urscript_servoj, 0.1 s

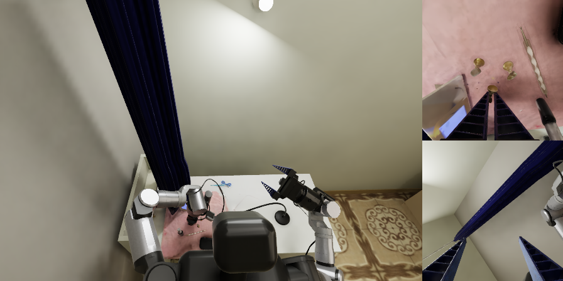R joints -12 -34 -25 -105 -141 65 -22, 383 -204 437, 44 81 38, -55 58 -60, 84. L joints 87 174 77 -96 82 63 122, 376 151 21, 5 11 -99, -95 30 -1, 10. Camera -96 56 1184, 68 -2 -73, -5 -100 -1
servoj([-0.2125, -0.5914, -0.4278, -1.8318, -2.4551, 1.1354, -0.3802]) # right
rq_move(48) # right
servoj([1.5100, 3.0357, 1.3485, -1.6717, 1.4322, 1.1009, 2.1220]) # left
rq_move(230) # left

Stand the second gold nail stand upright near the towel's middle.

rq_move(46) # right
servoj([1.5188, 3.0628, 1.3717, -1.5992, 1.4867, 1.1226, 2.0337]) # left
rq_move(241) # left
